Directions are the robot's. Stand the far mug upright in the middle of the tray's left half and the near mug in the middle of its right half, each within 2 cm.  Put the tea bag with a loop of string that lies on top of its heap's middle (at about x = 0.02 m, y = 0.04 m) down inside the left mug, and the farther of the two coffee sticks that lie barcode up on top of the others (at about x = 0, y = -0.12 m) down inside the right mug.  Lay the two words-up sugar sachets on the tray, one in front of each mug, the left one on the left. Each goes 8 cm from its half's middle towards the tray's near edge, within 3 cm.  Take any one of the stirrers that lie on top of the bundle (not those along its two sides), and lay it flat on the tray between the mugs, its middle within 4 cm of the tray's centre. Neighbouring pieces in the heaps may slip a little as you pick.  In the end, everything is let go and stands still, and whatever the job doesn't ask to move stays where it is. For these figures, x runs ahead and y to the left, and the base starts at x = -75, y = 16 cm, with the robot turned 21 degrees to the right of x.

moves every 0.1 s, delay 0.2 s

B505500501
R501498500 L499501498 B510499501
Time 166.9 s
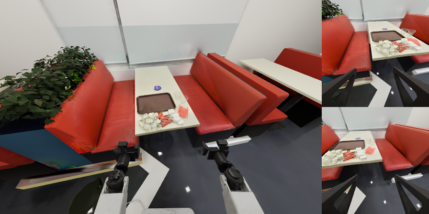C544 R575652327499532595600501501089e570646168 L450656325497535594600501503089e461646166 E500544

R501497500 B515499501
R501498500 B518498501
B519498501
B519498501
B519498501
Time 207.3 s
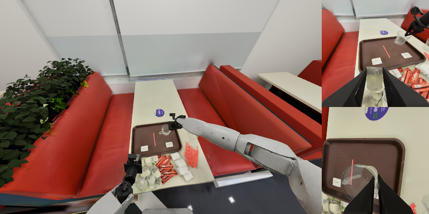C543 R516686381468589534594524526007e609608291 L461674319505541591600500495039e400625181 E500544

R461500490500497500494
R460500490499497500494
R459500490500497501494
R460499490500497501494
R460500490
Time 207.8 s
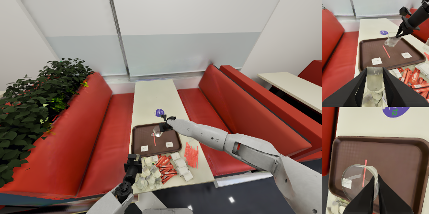C543 R498686377467588533592524530007e598611293 L461674319505541591600500495039e400625181 E500544

R460500490500497500494
R461500490500497500494
R473499491e481504499
R478498494500498501494e484504499
R480501495
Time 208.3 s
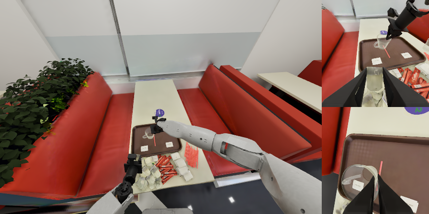C543 R482687373465588531591524533007e587613295 L461674319505541591600500495039e400625181 E500544

R481503493
R485502494
R486503493500498500494
R488505495
R490505496
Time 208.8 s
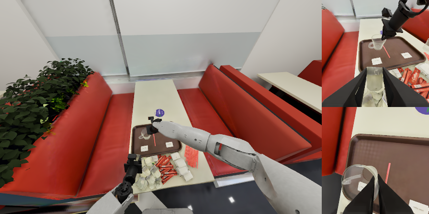C543 R475687372464588531591525535007e581614295 L461674319505541591600500495039e400625181 E500544

R491504497
R493503497
R495505496
R495506496
R496505497
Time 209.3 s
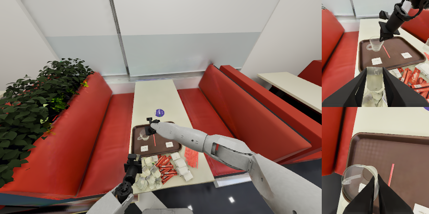C543 R472689371464588531590524535007e578615295 L461674319505541591600500495038e400625181 E500544

R497502497
R497500497
R497499497
R497499497
R497499498
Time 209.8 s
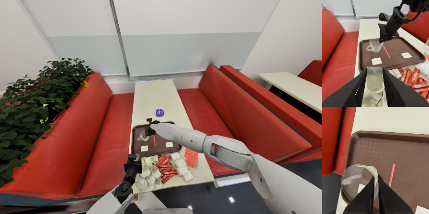C543 R472691371464588531590524535007e577615294 L461674319505541591600500495038e400625181 E500544

R497500498
R498500498
R499499499
hold
hold
hold
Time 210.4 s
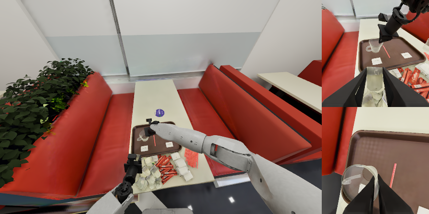C543 R471691370464588530590525536007e576615294 L461674319505541591600500495038e400625181 E500544

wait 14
R499499500
R498499500
R496501500
R495502499
R495503499
R496504498
R498504499
R499503499
hold
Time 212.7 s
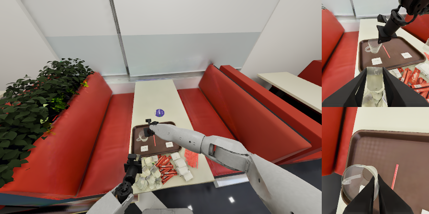C543 R470693370464588531590525536007e575615294 L461674319505541591600500495038e400625181 E500544

hold
R498499499499500500531 L500498504
R499499499499500500531 L500499509
R500499500500499500524 L501499519
R501500500500499499505 L502497528
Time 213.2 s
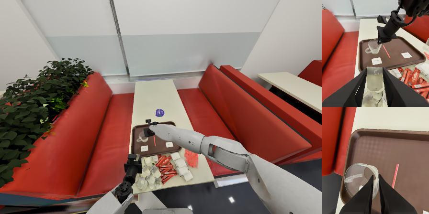C543 R469693370464588530590525535022e575616294 L461674319505541591600500495038e400626182 E500544

R502494500 L503495535
R502488500 L504495537
R503477500 L505497537
R504468501 L504497537
R516471504500501500500 L504496535
